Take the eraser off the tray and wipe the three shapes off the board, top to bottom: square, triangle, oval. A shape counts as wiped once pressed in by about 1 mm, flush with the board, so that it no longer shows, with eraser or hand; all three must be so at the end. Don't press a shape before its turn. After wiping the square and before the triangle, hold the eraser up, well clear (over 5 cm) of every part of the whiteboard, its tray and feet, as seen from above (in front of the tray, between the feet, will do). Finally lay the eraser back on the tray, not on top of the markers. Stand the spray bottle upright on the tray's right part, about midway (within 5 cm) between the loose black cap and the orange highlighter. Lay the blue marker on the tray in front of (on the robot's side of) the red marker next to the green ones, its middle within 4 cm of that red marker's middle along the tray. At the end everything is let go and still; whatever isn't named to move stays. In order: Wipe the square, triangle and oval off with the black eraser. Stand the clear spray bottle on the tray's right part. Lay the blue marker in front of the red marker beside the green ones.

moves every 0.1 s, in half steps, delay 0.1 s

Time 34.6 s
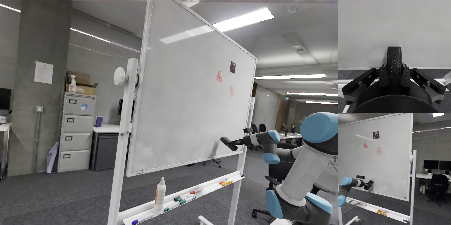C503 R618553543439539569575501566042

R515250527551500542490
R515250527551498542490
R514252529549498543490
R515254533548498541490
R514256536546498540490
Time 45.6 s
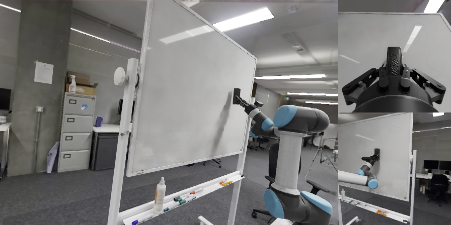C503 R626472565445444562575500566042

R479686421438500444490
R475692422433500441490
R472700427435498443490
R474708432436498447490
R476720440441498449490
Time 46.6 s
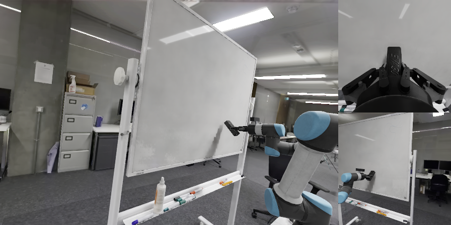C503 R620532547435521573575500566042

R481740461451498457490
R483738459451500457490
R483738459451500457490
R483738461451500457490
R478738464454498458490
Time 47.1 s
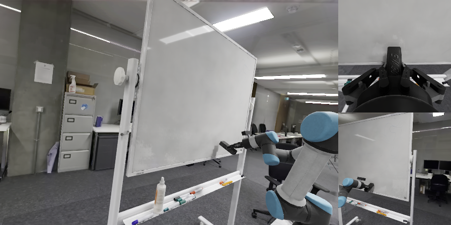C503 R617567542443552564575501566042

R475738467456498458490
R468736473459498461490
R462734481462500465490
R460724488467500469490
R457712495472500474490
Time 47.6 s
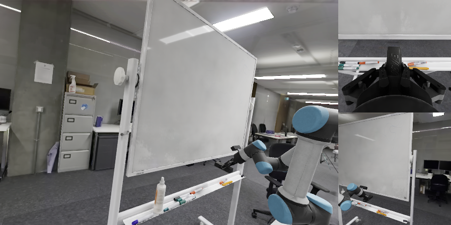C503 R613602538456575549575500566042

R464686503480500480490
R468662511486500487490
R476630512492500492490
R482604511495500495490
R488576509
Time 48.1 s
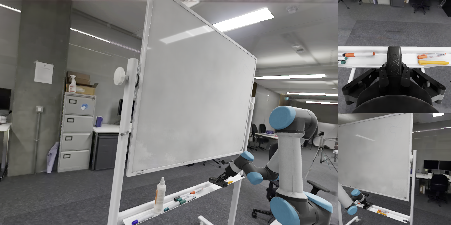C503 R608629539463584541575500566042

R491556506
R495536505
R497522503
R499512502
R499506502
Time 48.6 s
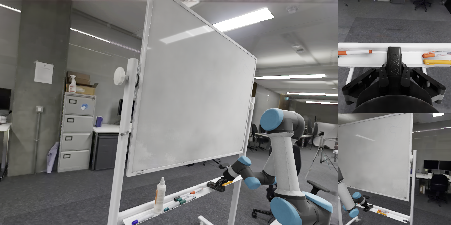C503 R607637539464584540575500566042

R501504502
hold
hold
hold
hold
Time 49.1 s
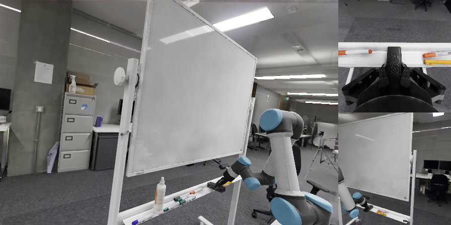C503 R607638540464584540575500566042

hold
hold
R500500500500500500530
R500500500500500500530
R503480495500500500530
R505462488500500500530
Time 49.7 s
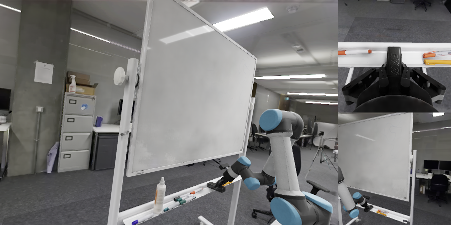C503 R607638540464584540575500566044

R501432471500500500526
R493408452500500500511
R472390425
R451380401502500501500
R420386378503500503513
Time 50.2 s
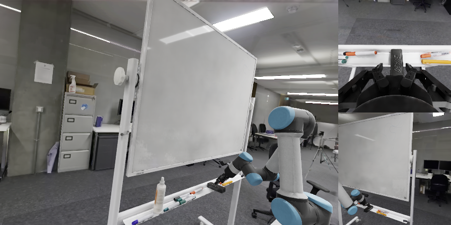C503 R606628535464584540575500566072

R397398362505500505513
R372422352508500506513
R355442344508500508513
R342458343511500510500
R334470341511500511500
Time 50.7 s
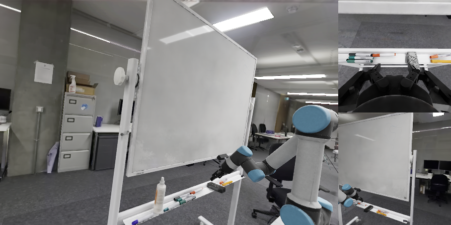C503 R590614515463582543575500566085

R329476341514500513500
R325480340514500513500
R325482340514500513500
R324484338514500513500
R324484338514500513500
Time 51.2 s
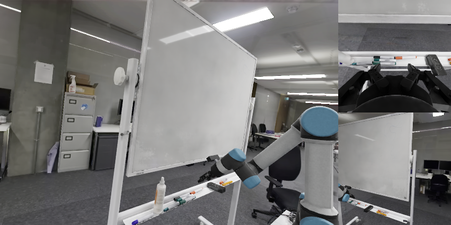C503 R564611492458577548575500566085

R324486338514500513500
R324486338514500513500
R324486338514500513500
R327488341513500511500
R332488344511500511500
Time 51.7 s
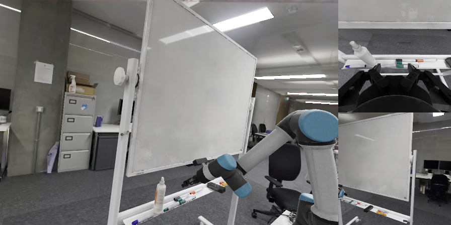C503 R537608469453570553575500566085

R348490358511500510500
R367490374508498508500
R406494409508498506500
R440498439
R468500465
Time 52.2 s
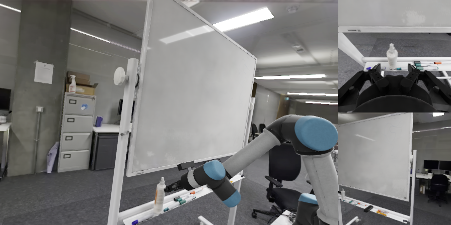C503 R516606449450565557575500566085

R485502483
R494502491
R497502497
hold
hold
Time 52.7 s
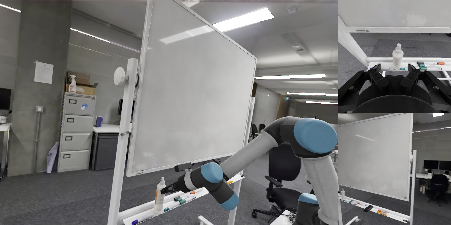C503 R513606446449564557575500567085

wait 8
R500496500
R500496500
hold
hold
hold
hold
hold
R495514520
R490528542
R474552565
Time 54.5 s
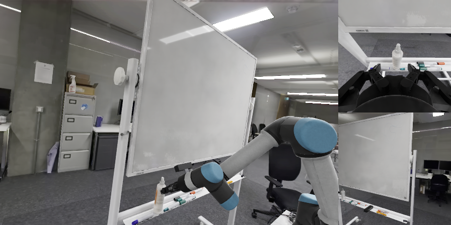C503 R513606447449564557575500567085

R461572581
R455578578
R451576573
R458564559498502499489
R464554545498502499489
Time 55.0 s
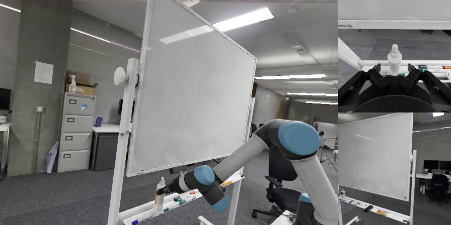C503 R508615457449564557575500567085

R475538529499500498489
R484526519
R490516509
R495510505
R497508503500500500460
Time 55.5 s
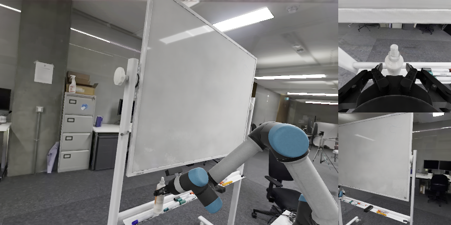C503 R504619461449564557575500566074

R496508501500500500460
R498508501500500500460
R498506501
R500488500500500500460
R500470500500500500460
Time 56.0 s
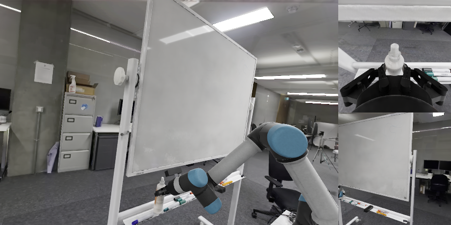C503 R504620462449564557575500566046

R500452500500500500460
R500436500500500500460
R500442500500500500460
R500454500
R502468499
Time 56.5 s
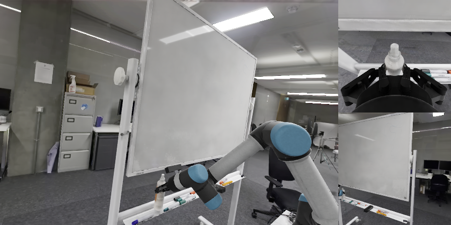C503 R504616462449564557575500567045

R502478499
R502482499
R500486500
R500492500
hold
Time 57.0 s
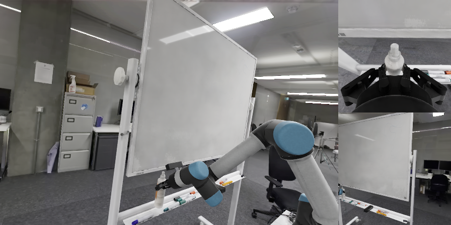C503 R504612462449564557575500567045

hold
hold
hold
hold
hold
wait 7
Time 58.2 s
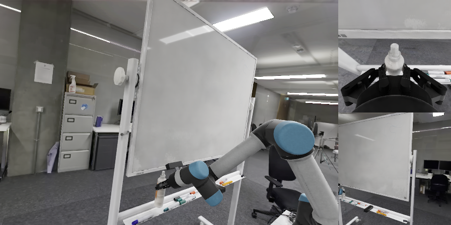C503 R504612462449564557575500567045

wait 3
R525490518
R551482536
R590470565
R620458586
R645456608
R660456621
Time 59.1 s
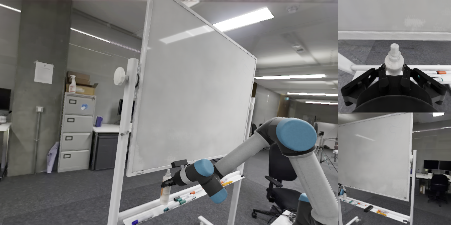C503 R513610468450565557575499566045

R670464633
R673472638
R675480644
R675486646
R675490646
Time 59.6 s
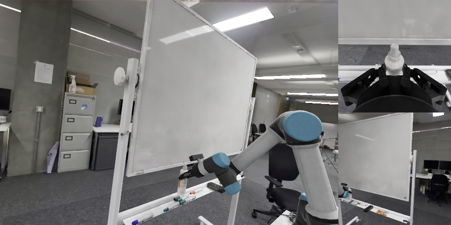C503 R537606489450565557575500566045

R676492648
R675494646
R676494648
R673494646
R673494646
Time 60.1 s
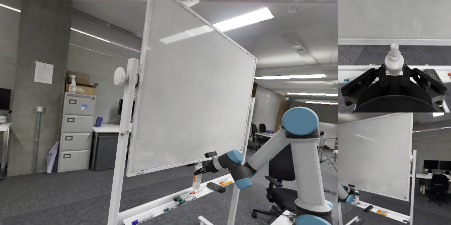C503 R563606512450565557575500566045

R673494646
R674494648
R674496648
R676496648
R676496648
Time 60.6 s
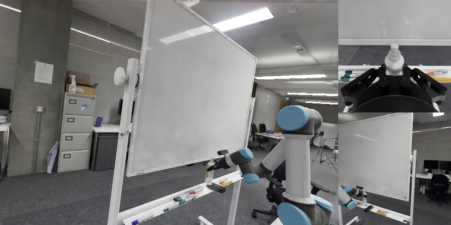C503 R589605535450565557575500566045

R676496648
R676496648
R674494648
R674494648
R674496648
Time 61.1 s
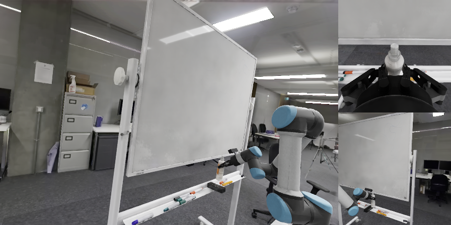C503 R615605557449565557575500566045

R672500649
R668504648
R659512648
R653518646
R638528637
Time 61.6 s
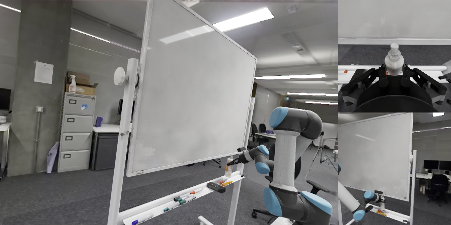C503 R640606580449564557575500566045

R626538630
R605548613
R588554597
R563558572
R544558550
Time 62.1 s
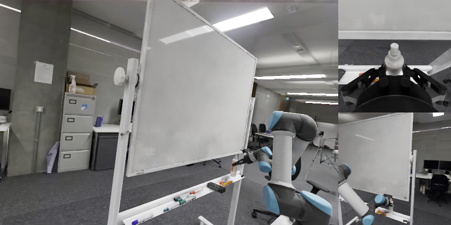C503 R658612598449564557575500566045

R527550532
R515540519
R509526510
R503516505
R503508503
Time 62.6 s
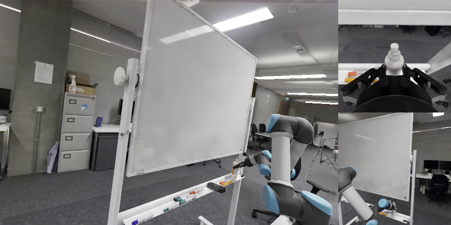C503 R662619603449564557575500566045

hold
hold
hold
hold
R500498500500500500540
R500498500500500500540
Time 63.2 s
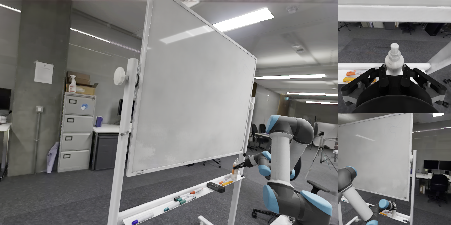C503 R663620603449564557575500566045

R514480482500500500540
R530462465500500500540
R550434439500500500536
R565414419500500500521
R547414396499496496507
